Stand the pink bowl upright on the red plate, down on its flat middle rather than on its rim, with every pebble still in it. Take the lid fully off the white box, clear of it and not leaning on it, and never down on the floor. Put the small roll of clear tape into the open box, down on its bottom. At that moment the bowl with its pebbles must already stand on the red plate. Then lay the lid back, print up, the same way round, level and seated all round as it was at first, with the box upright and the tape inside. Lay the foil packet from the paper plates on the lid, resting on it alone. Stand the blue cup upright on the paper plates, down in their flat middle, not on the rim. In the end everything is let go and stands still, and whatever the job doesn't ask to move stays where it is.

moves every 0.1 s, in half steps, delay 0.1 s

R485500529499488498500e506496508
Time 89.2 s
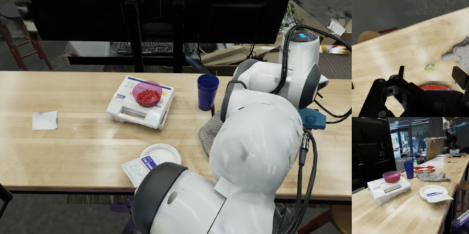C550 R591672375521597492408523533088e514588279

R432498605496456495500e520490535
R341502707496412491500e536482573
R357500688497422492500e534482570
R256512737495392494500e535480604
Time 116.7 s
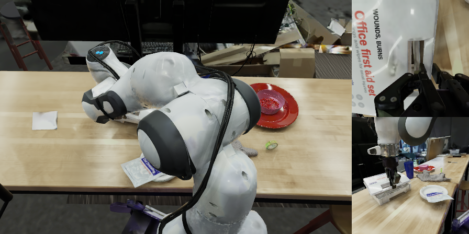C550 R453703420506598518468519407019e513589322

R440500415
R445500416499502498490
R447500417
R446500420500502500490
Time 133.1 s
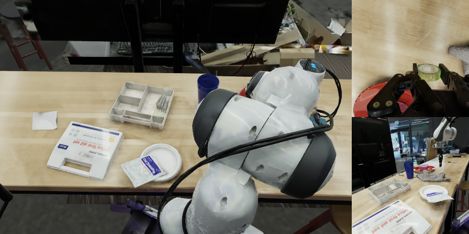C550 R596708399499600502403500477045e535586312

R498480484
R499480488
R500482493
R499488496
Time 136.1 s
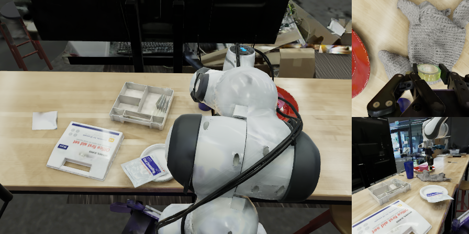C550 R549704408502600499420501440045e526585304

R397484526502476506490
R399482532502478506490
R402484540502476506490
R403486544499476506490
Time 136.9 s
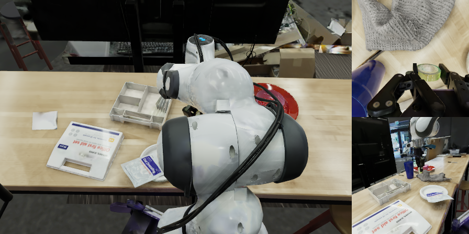C550 R522700417503600501436502423045e523585308

R406494562498472507490
R407496563496470505490
R409494565496470505490
R410496567496468505490
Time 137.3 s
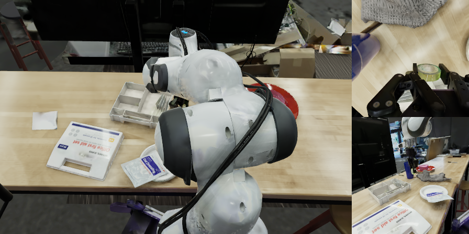C550 R509700425502600501445502416045e522586315

R413496567497466502490
R414498566497464502490
R414500566497466502490
R416502565497470502490
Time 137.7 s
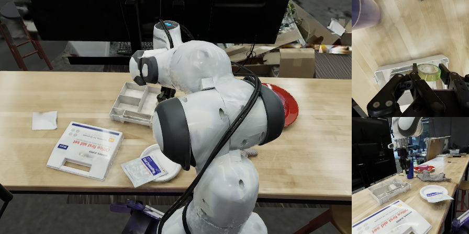C550 R496699433501600501458501409045e520588324

R423502561498472501490
R439502552497478500490
R447506543497480500490
R454508535497484500490
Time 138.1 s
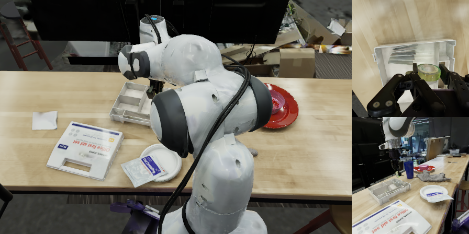C550 R485699439500600501467501406045e519591332

R460510530498484501490
R464510525498486501490
R471508522498488501490
R475506519498488501490
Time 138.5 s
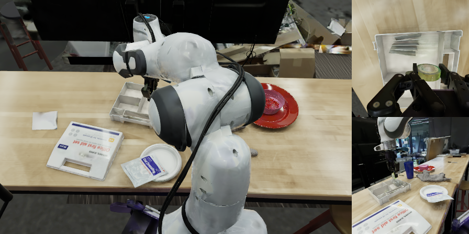C550 R480700443500600500471500404045e517594336

R479502516498490501490
R481504515500490500490
R480504513499488498490
R477506513499488498490
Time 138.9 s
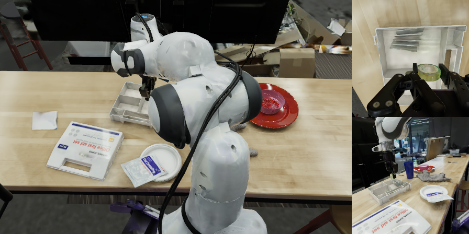C550 R478701444500600500473500404045e517595338

R481506512500490500490
R487504510498492501490
R492502509498492501490
R493500508500492500490
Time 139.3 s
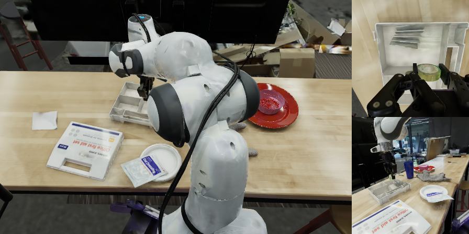C550 R476702445500600500474500403045e516595339

R495500506500492500490
R495500506500492500490
R494500505
R497500502
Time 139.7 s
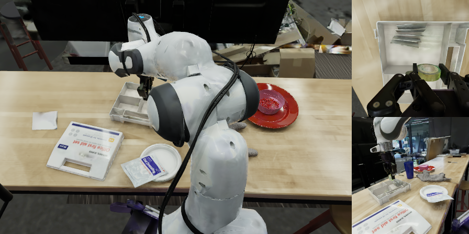C550 R475702445500600500477500403045e516596340

hold
hold
hold
hold
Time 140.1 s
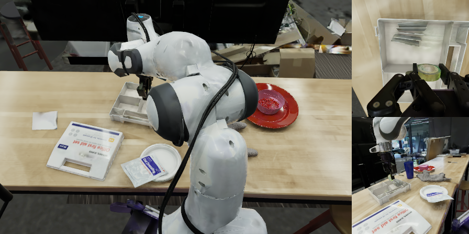C550 R475702446500600500478500402045e516596340

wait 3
R500530500
R500560500
R500588500
R500598503
